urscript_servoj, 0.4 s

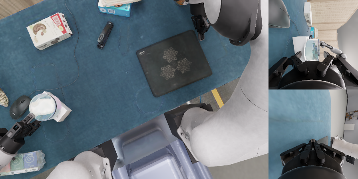R joints -6 32 -12 -120 -8 109 35, 347 -416 20, -71 -1 -70, -70 7 71, 1. L joints 38 32 22 -145 -60 83 46, 274 335 83, 45 -89 -9, 4 -8 100, 85. Camera 156 -29 799, 10 -3 -99, -37 -93 -1
servoj([-0.1014, 0.5644, -0.2119, -2.0996, -0.1315, 1.8951, 0.6125]) # right
rq_move(251) # right
servoj([0.6710, 0.5592, 0.3798, -2.5306, -1.0553, 1.4460, 0.8105]) # left
rq_move(1) # left

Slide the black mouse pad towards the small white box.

servoj([-0.0501, 0.5144, -0.1841, -2.1685, -0.1334, 1.9363, 0.6656]) # right
rq_move(255) # right
rq_move(0) # left
